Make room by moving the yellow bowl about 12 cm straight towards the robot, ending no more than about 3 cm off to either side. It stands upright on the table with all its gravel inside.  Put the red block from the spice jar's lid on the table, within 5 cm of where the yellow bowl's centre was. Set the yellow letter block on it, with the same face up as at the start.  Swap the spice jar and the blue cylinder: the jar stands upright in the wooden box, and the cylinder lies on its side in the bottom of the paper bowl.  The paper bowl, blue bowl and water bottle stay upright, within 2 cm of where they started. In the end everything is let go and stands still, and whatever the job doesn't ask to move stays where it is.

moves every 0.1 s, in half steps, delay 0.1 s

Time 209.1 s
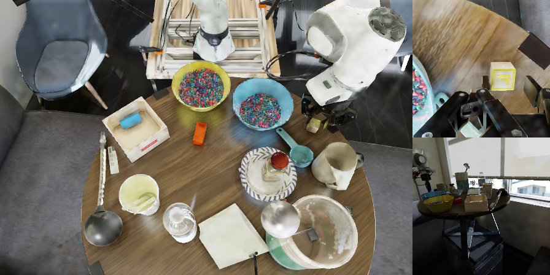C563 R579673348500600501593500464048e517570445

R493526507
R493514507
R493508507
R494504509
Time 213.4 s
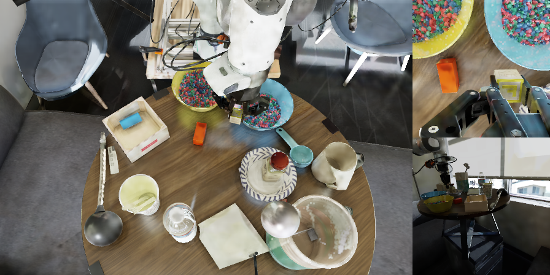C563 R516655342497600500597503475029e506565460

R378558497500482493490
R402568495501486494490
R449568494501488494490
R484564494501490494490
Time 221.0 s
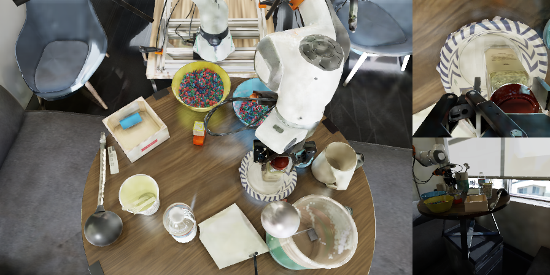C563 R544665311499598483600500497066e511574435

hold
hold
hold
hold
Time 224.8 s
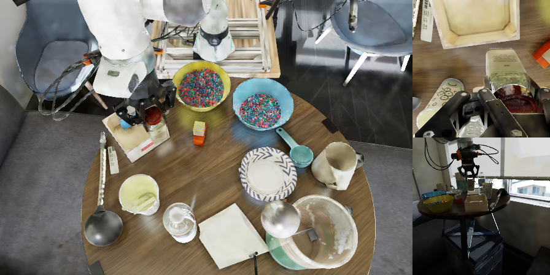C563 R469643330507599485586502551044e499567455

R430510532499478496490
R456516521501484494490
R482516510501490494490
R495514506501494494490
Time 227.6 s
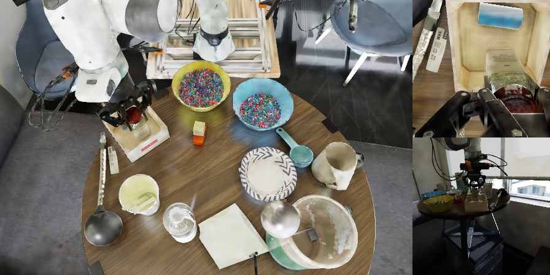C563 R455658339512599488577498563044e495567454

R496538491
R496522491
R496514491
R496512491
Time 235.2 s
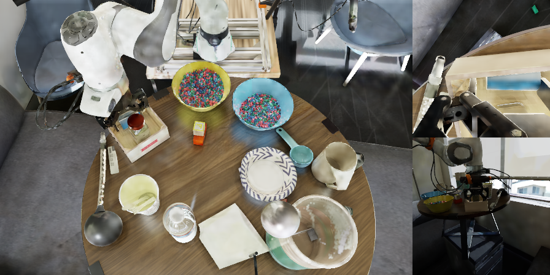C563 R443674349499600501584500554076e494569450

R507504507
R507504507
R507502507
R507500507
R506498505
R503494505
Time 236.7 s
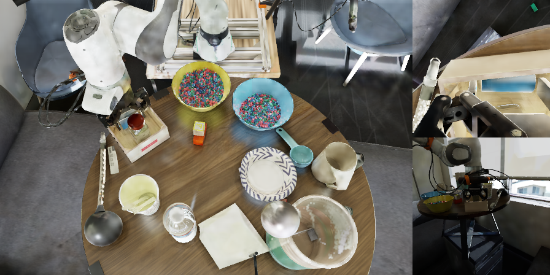C563 R444675350500600500584500554074e494568452

R499500498500500500460
R499500498500500500460
R499500498500500500460
R497500499500500500460
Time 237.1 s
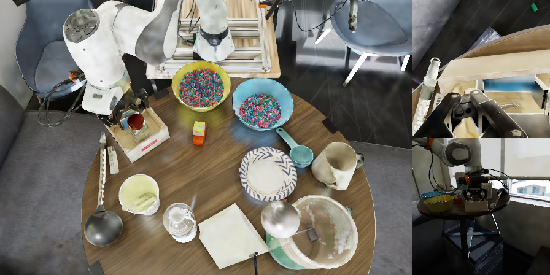C563 R444675350500600500584500554060e494568452

R499500498500500500460
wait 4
R499478498
R499454498
R499406498
R502364503
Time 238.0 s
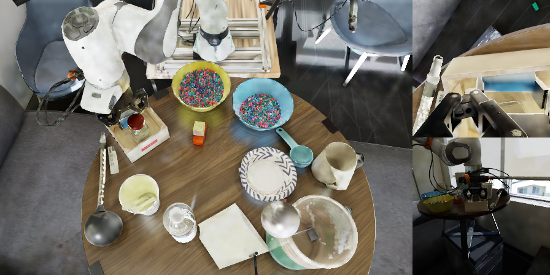C563 R444672349500600499584501554060e494568453

R511332502
R520318501
R556348486
R585382472504502499490
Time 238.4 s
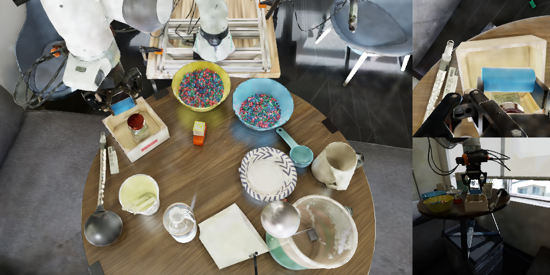C563 R446650348501600497584501554060e496566458

R620448455504502499490
R642500445503502498490
R651532441
R650546439502504499490
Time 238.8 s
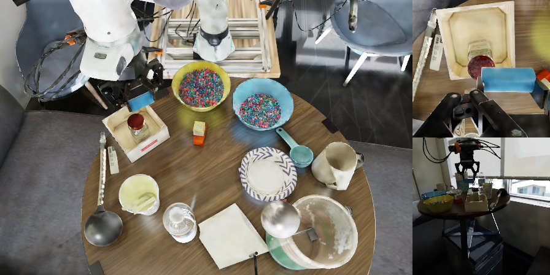C563 R464639341501600496584501554060e499566459

R648552436
R645554436499504498490
R645552436498504497490
R644552434498504497490
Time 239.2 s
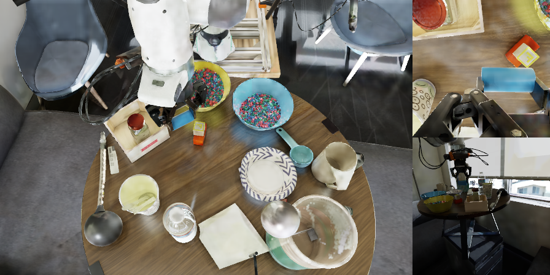C563 R488646332502600496585500553060e502567454

R646550433498504497490
R646548430499504498490
R648546426497504499490
R648546422497504499490
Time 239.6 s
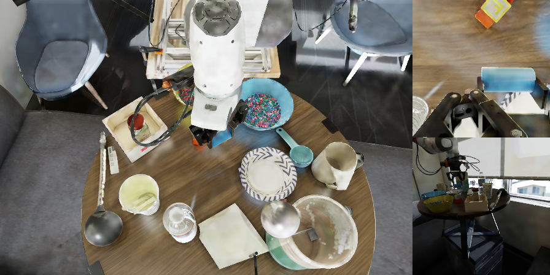C563 R511653324504600494585500552060e505569447

R644552420497504499490
R640556417497504499490
R605574430
R570588444
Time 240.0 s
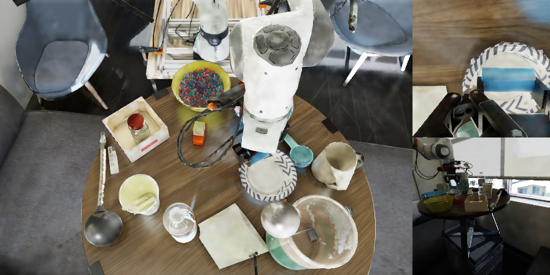C563 R535661315507599491586499551060e509573438

R531584461
R508570473
R496546481
R495528486
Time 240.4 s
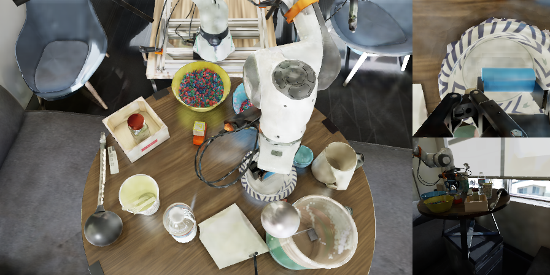C563 R542673311507599492586498551060e511577430

R495512489
R494506492
R494504492
R493504493
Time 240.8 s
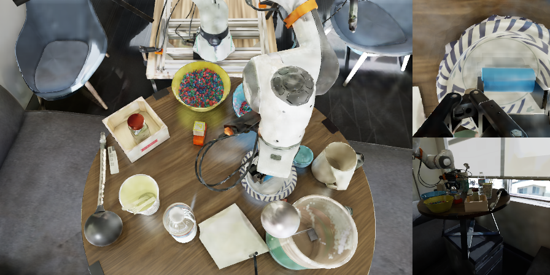C563 R542675310507599491586498551060e511578429

R493504493
R493504493
R495504493
R498504494
R501502494
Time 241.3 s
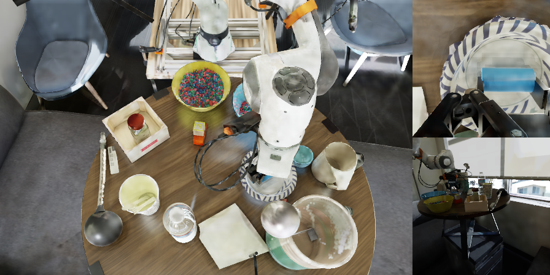C563 R541675310505599491586500550060e511578429

R502500496
hold
hold
hold
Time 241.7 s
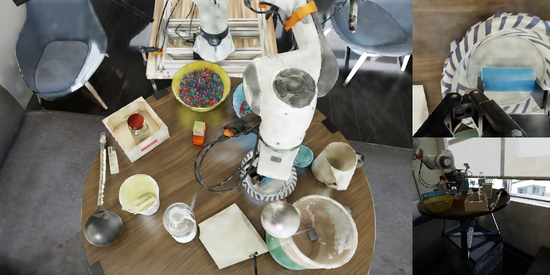C563 R541676309505599491586500550060e511579428

R501500504
R501500504
R501500504
R499500506
R499500506
R499500506
R498500504
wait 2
R499500503500500500514
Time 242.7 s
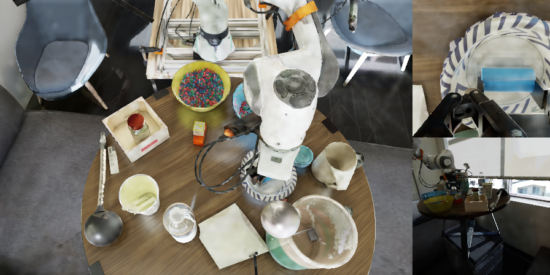C563 R541676309505599491586500551060e511579428

R499500503500500500512
R499498503500500500513
R500496500500500500506
R500478500
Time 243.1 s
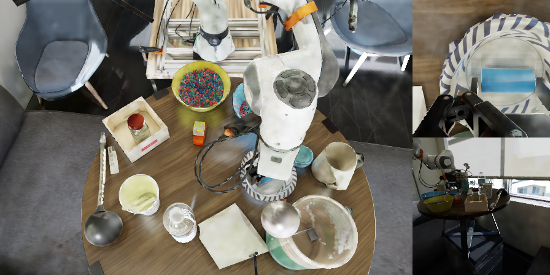C563 R541676309505600492586500551072e511579428

R500462500
R496424512
R494394526
R489376554
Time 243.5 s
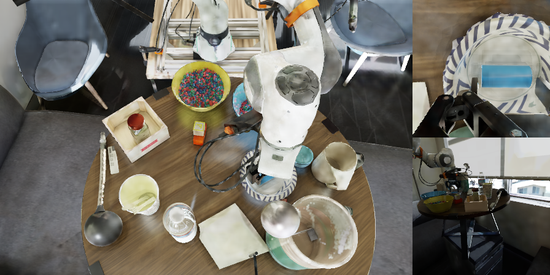C563 R541671310505600492586500551072e511578430

R486370578
R488390584
R491414585
R493446571
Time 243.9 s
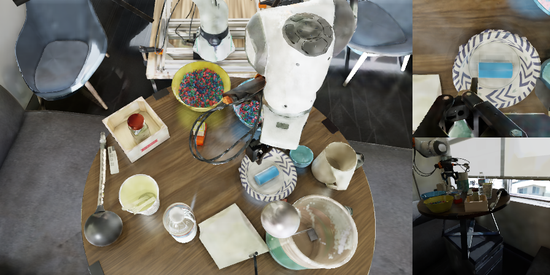C563 R538652317503600492586501550072e510572439

R496468557
R500484542
R500490532
R503496522
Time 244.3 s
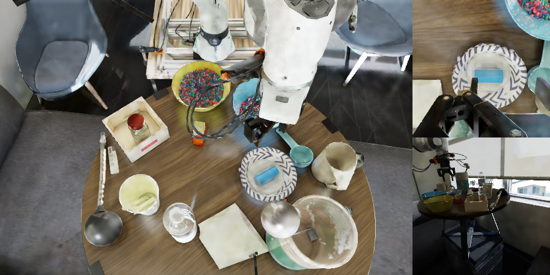C563 R537646324503600492587502550072e509569447

R504498517
R505498514
R505498511
R505498511
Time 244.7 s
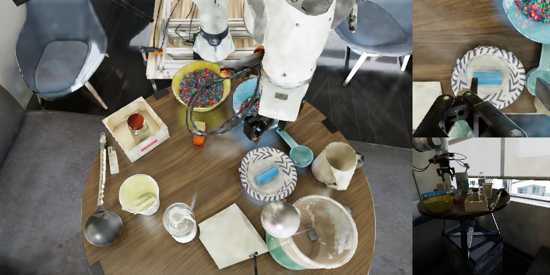C563 R537646325503600492587501550072e509569448

R504498509
R502498506
hold
hold
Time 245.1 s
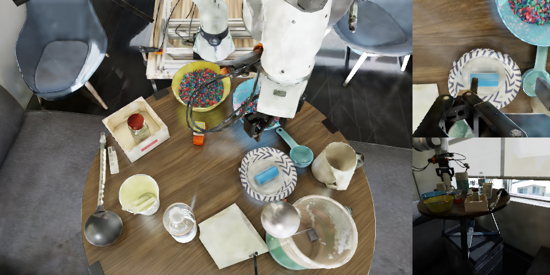C563 R537645327505600492587499550072e509568449

R501502494
R500502493
R501502494
R501500494
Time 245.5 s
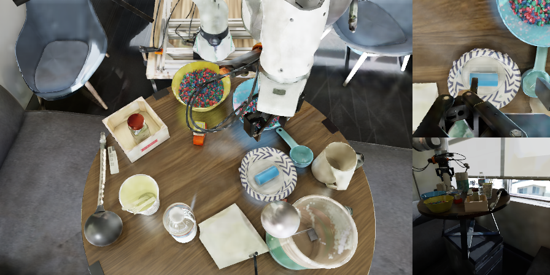C563 R537645327505600492586500551072e509568450

hold
hold
hold
hold
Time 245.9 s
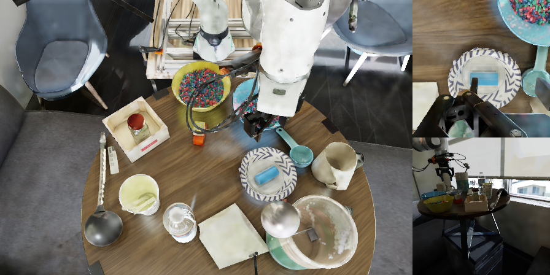C563 R537645326505599491586500551072e509568450

hold
hold
hold
hold
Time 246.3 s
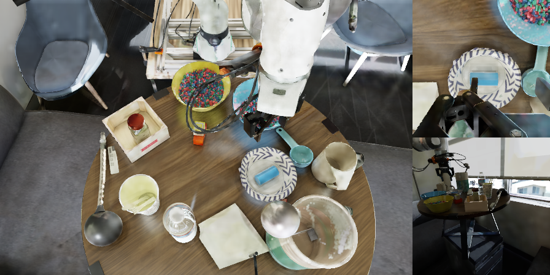C563 R537645326505599491586500551072e509568450

hold
hold
hold
hold
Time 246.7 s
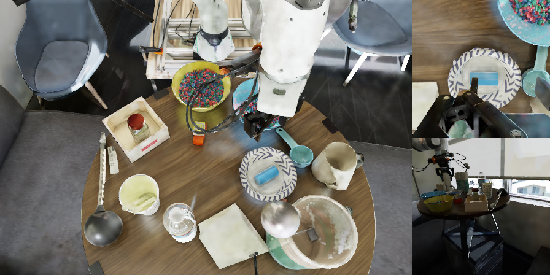C563 R537645326505599491586500551072e509568450

done
